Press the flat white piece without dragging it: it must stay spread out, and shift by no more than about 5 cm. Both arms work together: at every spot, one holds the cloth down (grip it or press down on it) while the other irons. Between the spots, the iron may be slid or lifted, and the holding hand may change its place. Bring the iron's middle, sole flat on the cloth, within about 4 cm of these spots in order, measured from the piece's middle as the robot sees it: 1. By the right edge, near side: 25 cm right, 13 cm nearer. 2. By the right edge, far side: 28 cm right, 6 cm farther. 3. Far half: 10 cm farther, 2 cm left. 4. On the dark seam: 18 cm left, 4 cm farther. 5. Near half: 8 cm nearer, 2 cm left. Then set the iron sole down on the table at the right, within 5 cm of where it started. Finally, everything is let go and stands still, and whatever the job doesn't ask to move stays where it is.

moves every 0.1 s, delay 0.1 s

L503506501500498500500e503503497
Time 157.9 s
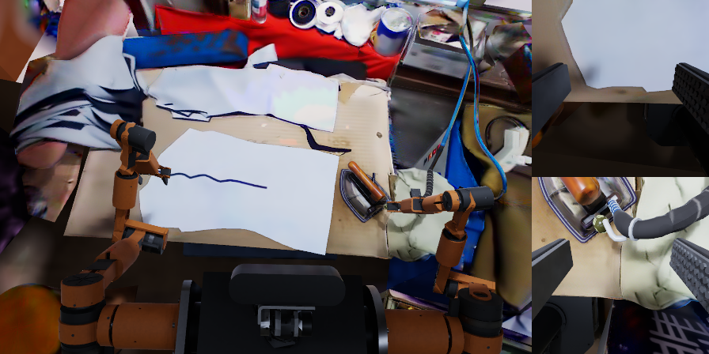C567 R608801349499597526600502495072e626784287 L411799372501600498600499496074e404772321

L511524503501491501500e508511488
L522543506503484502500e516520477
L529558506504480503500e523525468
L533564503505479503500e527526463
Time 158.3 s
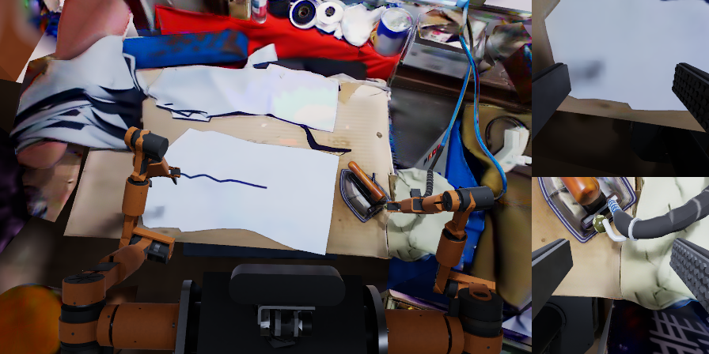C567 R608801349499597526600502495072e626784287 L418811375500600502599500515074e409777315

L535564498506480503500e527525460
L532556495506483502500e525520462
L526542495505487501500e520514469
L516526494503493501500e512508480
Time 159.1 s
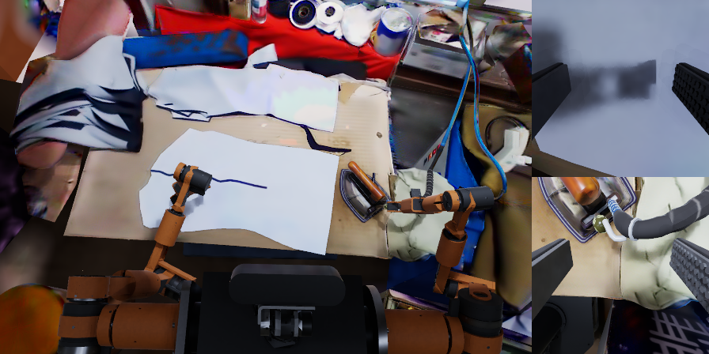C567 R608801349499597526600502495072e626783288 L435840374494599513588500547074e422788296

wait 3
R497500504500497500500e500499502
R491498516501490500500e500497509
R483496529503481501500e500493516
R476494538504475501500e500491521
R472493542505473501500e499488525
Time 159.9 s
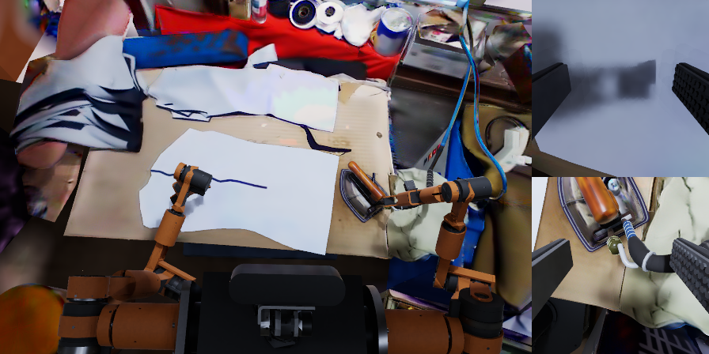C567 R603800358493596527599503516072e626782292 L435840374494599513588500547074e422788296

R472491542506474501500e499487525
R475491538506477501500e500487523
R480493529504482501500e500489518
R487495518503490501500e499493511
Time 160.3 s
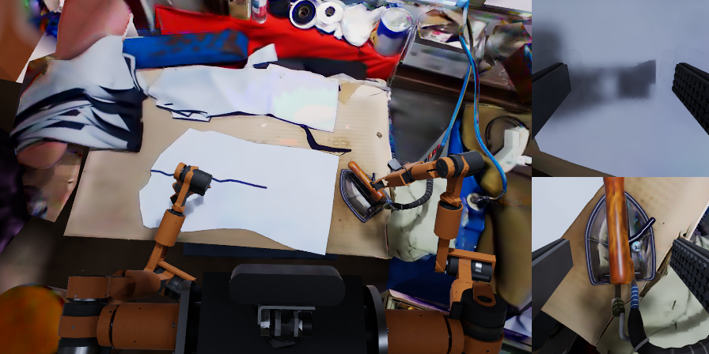C567 R593797375481593530586501552072e627777301 L435840374494599513588500547074e422788296

R495498507501496500500e500498504
hold
hold
hold
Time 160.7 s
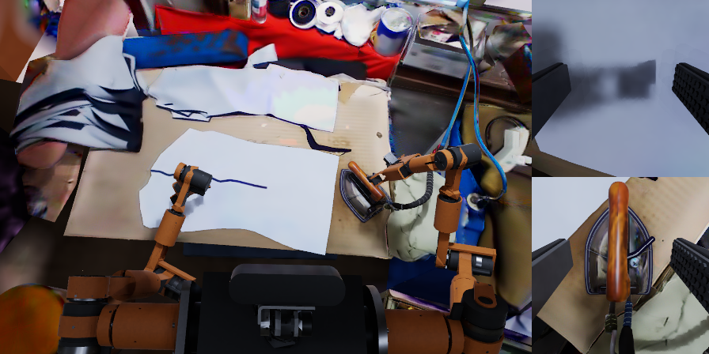C567 R591796378479593531582500557072e627775303 L435840374494599513588500547074e422788296

hold
R499506501502500501500
R498512501504500503500
R499514501504500503500
R499515500503501503500
R498514501503501503500
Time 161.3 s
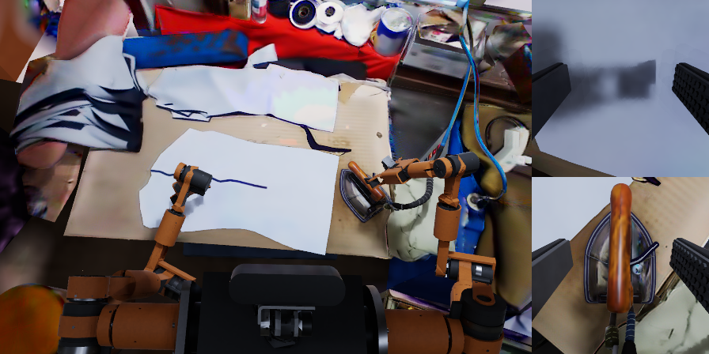C567 R589800379476590535582500557072e627779297 L435840374494599513588500547074e422788296

R498514501504500503500
R499514501504500503500
R499514500503500502500
R498514501503500502500
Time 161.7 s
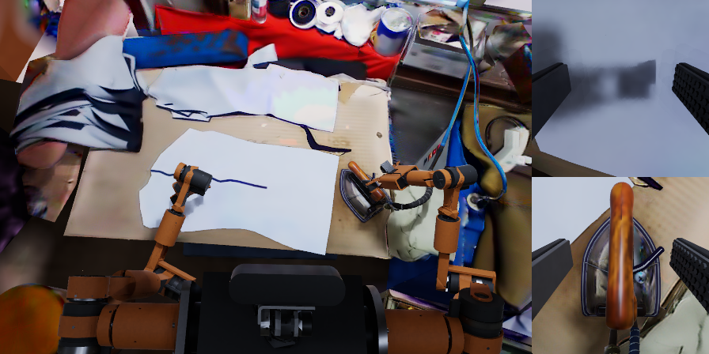C567 R589806380472587540582500557072e627783289 L435840374494599513588500547074e422788296

R498514501504500503500
R498514501504500503500
R499514500503500503500
R499514501503500503500
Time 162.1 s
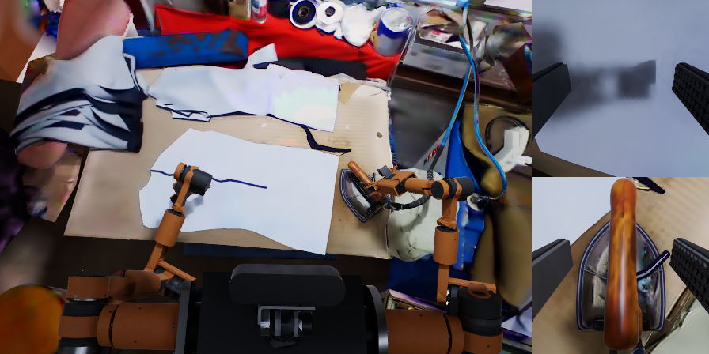C567 R588812380468583546582499557072e627786280 L435840374494599513588500547074e422788296

R498514501504500503500
R498514501504500503500
R498514501503500503500
R499511500504500504490
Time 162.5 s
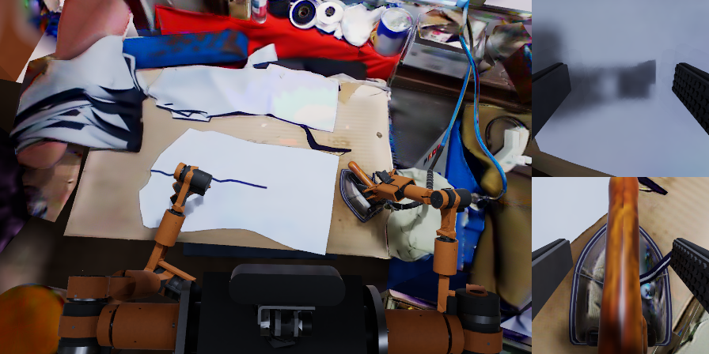C567 R588818381465579551582499557072e627788272 L435840374494599513588500547074e422788296

R500509499505500504490
R501505499503501502460
R500501499500501501460
R500500500500500500460
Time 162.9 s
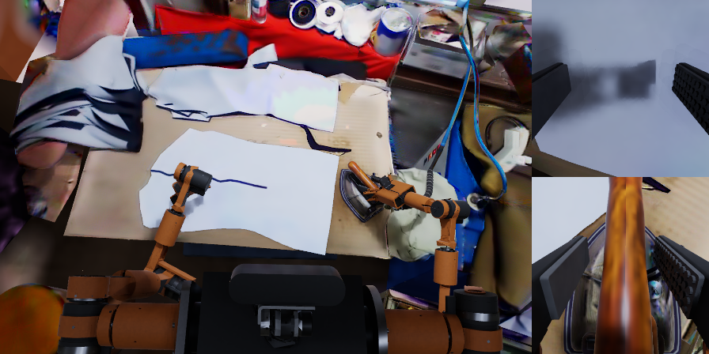C567 R588821380462575554582500557041e627789265 L435840374494599513588500547074e422788296

R500500500500500500469
R500500500500500500470
R500500500500499500470
R500500500500500500470
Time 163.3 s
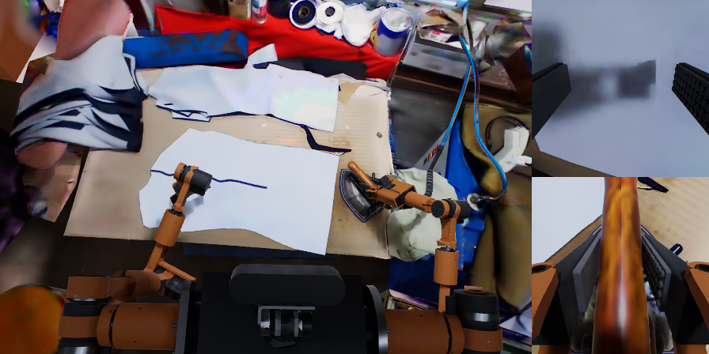C567 R588821381462575554582500557031e627789265 L435840374494599513588500547074e422788296

R500494500
R500488500
R500486500
R500485501
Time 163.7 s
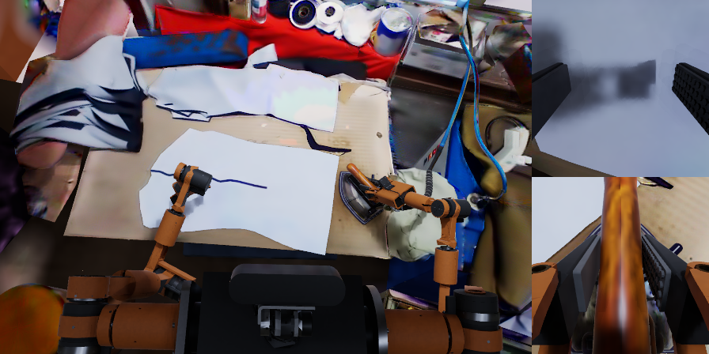C567 R587820379462577552582501557031e627789266 L435840374494599513588500547074e422788296

R500484502
R500484502
R500484502
R500484502
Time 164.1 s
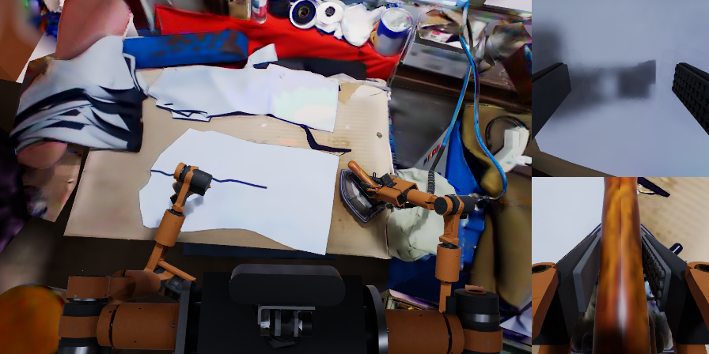C567 R587815379463577552582502557031e628789268 L435840374494599513588500547074e422788296

R500489503
R500495502
R499497502
R499498502
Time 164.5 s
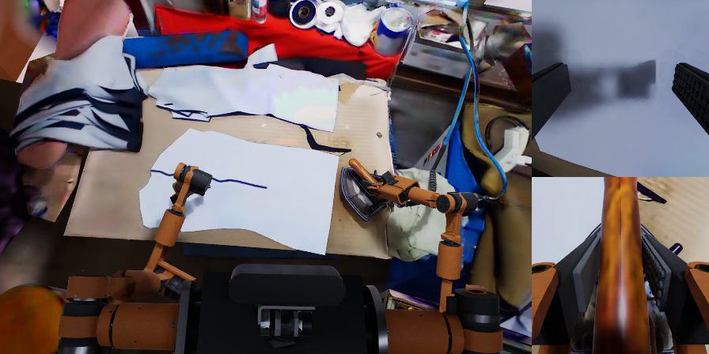C567 R587812379463577552582502557031e628788270 L435840374494599513588500547074e422788296

R500498501
R500497502
R500498502
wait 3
R483505491500498499490e491504496
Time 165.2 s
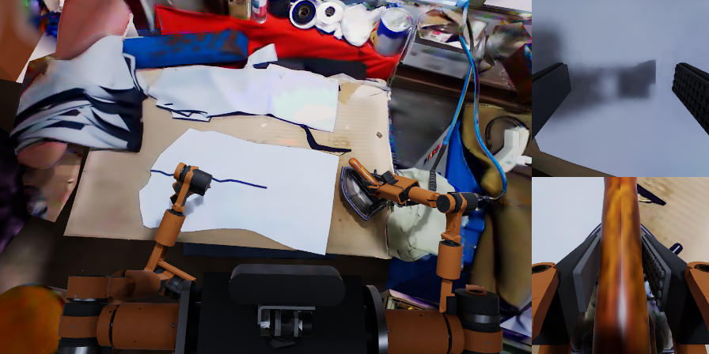C567 R587811379462576553582501557031e626789270 L435840374494599513588500547074e422788296

R440512469498494498490e467512487
R399511445497491499490e442517478
R383497432499491502490e429516469
R398483437501493503490e433509469
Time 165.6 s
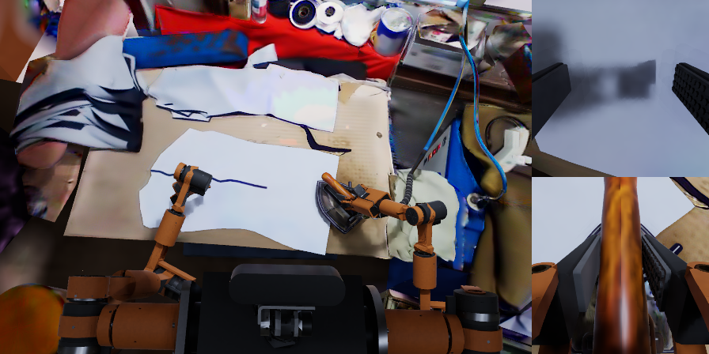C567 R558814365460578548576499565031e613792265 L435840374494599513588500547074e422788296

R437482461501497503490e456503480
R476492485e482500493
R496499497
hold
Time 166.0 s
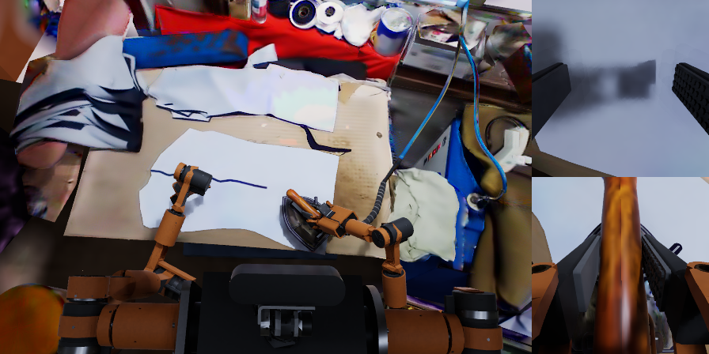C567 R535808352455576547572499569031e596795258 L435840374494599513588500547074e422788296

hold
hold
R500506499 L500503500
R500512499 L500506500
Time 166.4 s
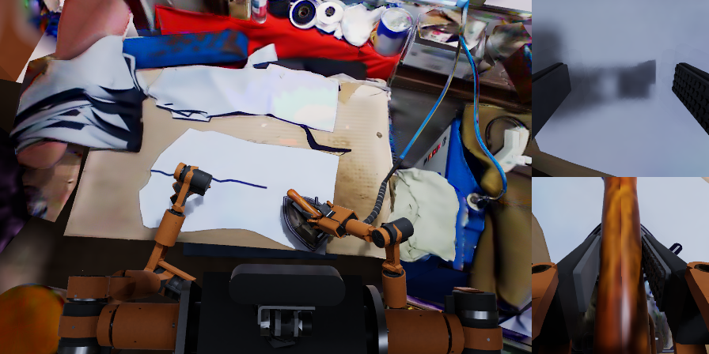C567 R535809352455576548573500569031e596795257 L435840375494599513588500547074e422788296

R500514500 L500507500
R500514500 L500507500e488500501
R500514499 L500507500e486500502
R500514499 L499507500
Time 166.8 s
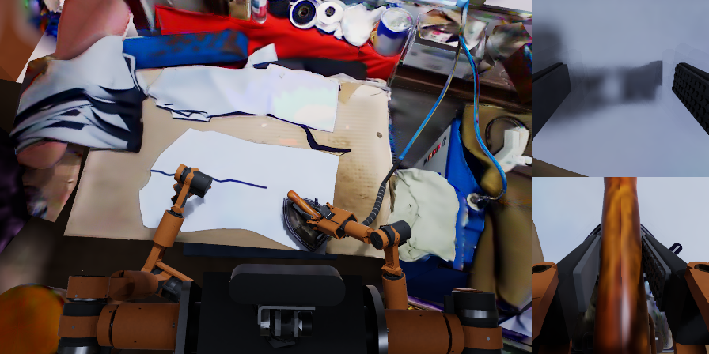C567 R536814352456576548573499568031e597795253 L435843375494599513588499547074e419788295

R500514500 L500509500
R500513500 L500512500
R499510499 L500510500
R499508499 L500507500e491500501
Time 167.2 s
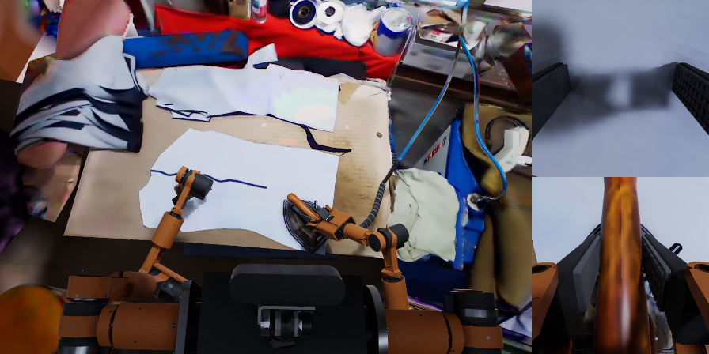C567 R536820352456575548573499568031e599795250 L435846375494599513588499547074e417789295

R500507499 L500504500e490499502
R501506499
R501503499
hold
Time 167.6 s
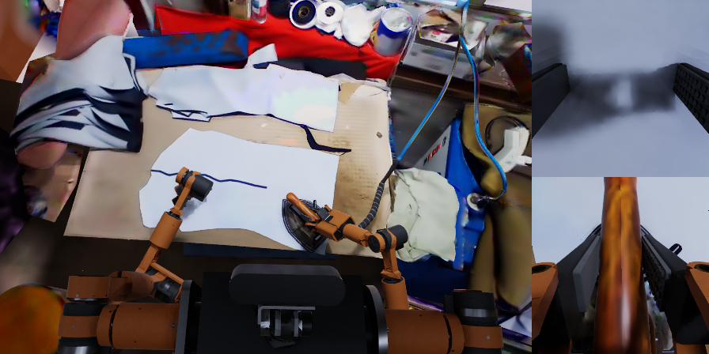C567 R535820353455574549573499568031e599795249 L435847375494599514588499547075e415789295

R500496499
R500490499
R501489499
R501491504
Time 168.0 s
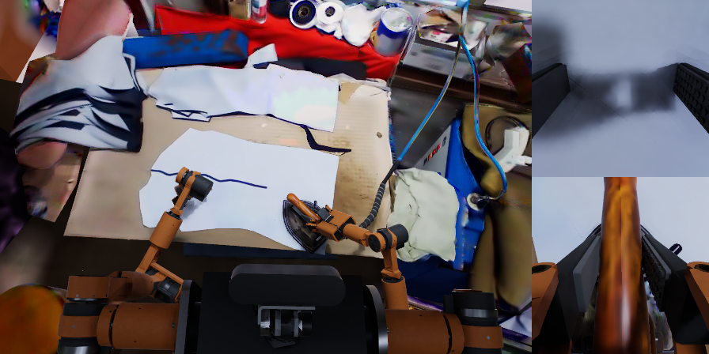C567 R536819352455576548573500569031e599795251 L435847375494599514588499547075e415789295

R501492510
R501492512500499500490 Le494499502
R502492512 Le493499503
R502492512
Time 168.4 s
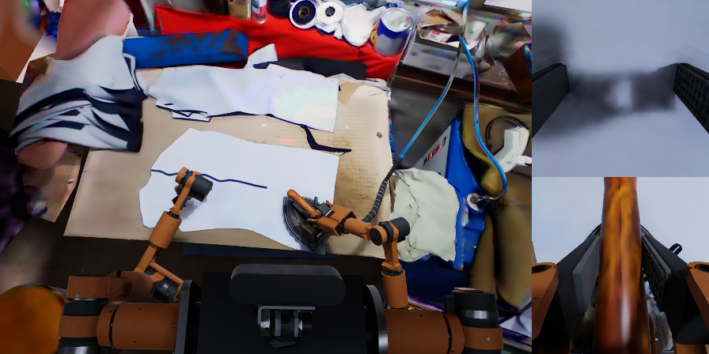C567 R536816355455576547572500569031e598795256 L435847375494599514588499547075e414789295

R501495507
R501498508500499500490
R501500512
R502500514e496499510
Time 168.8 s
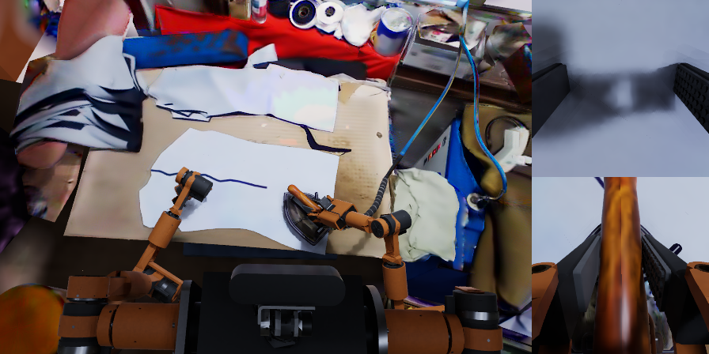C567 R537814359455576546572501569031e598794261 L435847375494599514588499547075e413788296

R503500514501499500490
R502499514
R502499514
R502500514500499499490
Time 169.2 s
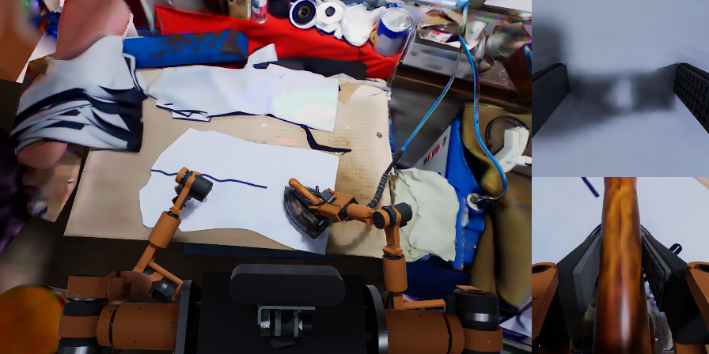C567 R538814365454576546572501570031e597794266 L435847375494599514588499547075e413788296

R502500514
R502499514
R502499514501498500490
R502499514
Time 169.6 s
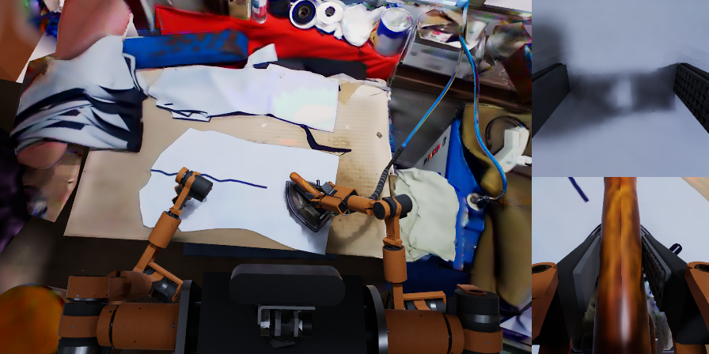C567 R539815371454576545571501570031e598793272 L435847375494599514588499547075e413788296

R502499514
R503500514
R503500514
R502499514 Le495499502
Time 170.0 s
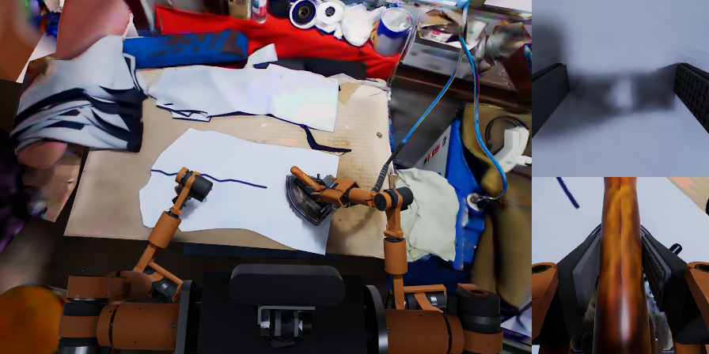C567 R540815377453576545571502571031e598792276 L435847375494599514588499547075e413788296

R502499514501498499490 Le495499502
R502499514
R503499514
R503499514
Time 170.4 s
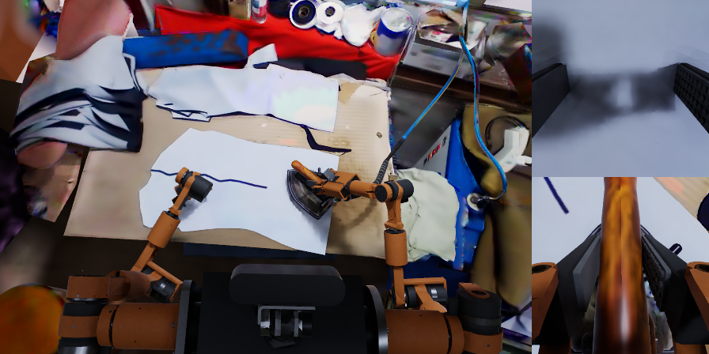C567 R541815382453576545570501571031e599791281 L435847375494599514588499547075e412788296

R502499515501498500490
R502499515
R503499514
R503499514
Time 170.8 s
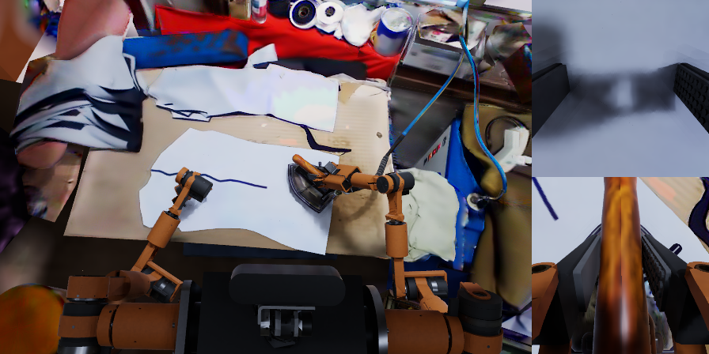C567 R542815388452576544570502572031e599789286 L435847375494599514588499547075e412788296

R502499514
R502502514501498499490
R502505513501497499490
R502506512
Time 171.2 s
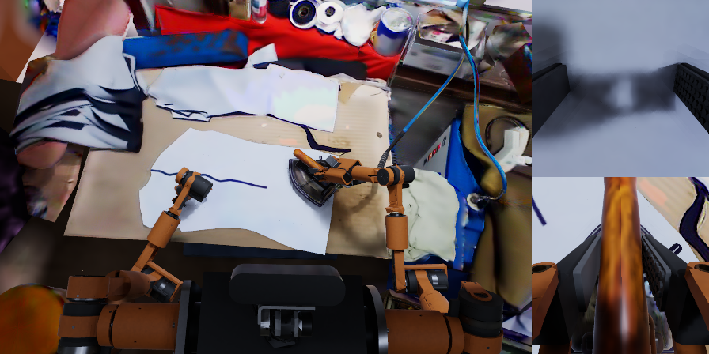C567 R543816394452576544569502572031e599787290 L435847375494599514588499547075e412788296

R502506512
R502504509501498499490
R501507504
R500511502
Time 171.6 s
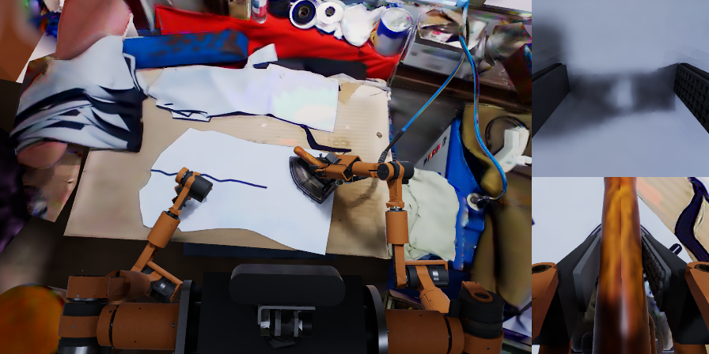C567 R544819398452576543569502573031e600786293 L435847375494599514588499547075e412788296

R500510501
R501508500
R501507499
R501505499
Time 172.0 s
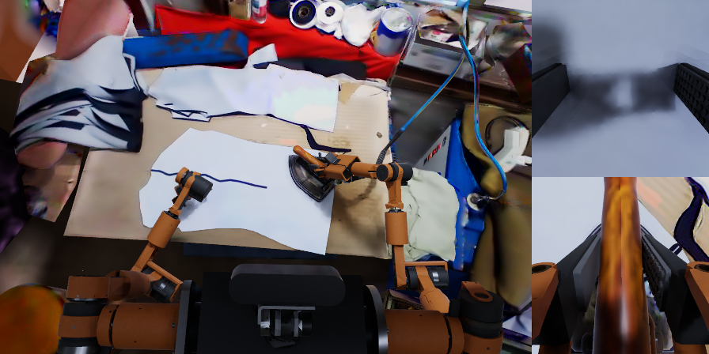C567 R543820399451575544568501573031e600787292 L435847375494599514588499547075e412788296

R501504499
R501503500
R501496500
R502490499
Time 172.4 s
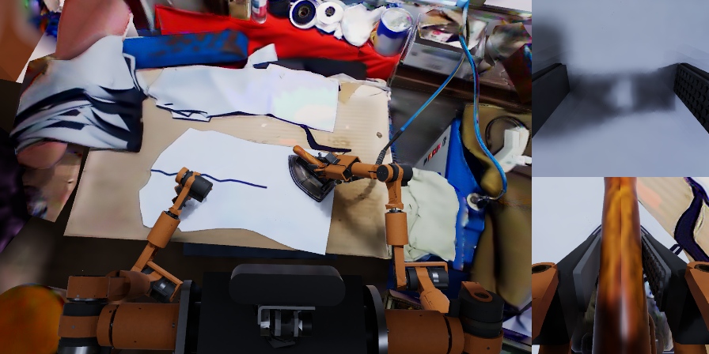C567 R543820399451575545568502573031e600787292 L435847375494599514588499547075e412788296

R502489499
R495491500
R490493501
R488493502
